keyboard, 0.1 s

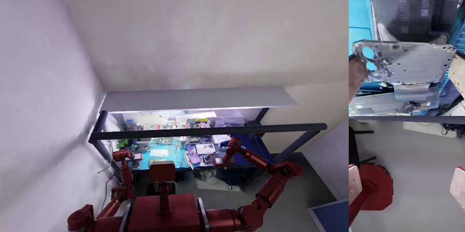R 354 1039 418, 1 100 1, 100 -1 8, 74. L -327 1140 531, -3 96 28, -99 0 -13, 69. Camera 1186, 0 73 68, 100 0 0

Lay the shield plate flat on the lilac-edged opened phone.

L> f5 s1 x7
